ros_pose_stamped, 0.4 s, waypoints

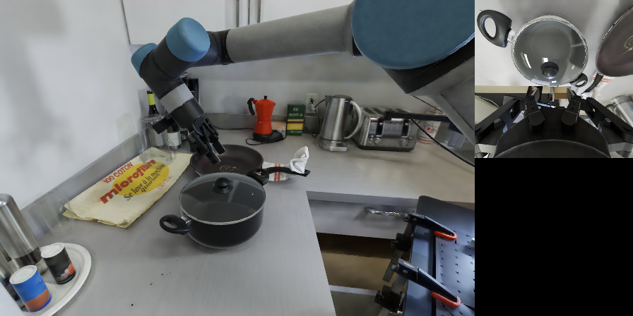R 663 123 655, -49 -27 -83, 51 -86 -2, 61. Camera 276 529 921, 55 -70 -45, -79 -62 0
pose: {position: {x: 0.6627, y: 0.1230, z: 0.6549}, orientation: {x: 0.921, y: 0.255, z: -0.285, w: 0.070}}
gripper: {position: 0.0609}

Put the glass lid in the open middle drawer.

pose: {position: {x: 0.6657, y: 0.1383, z: 0.6498}, orientation: {x: 0.919, y: 0.254, z: -0.292, w: 0.078}}
gripper: {position: 0.0610}
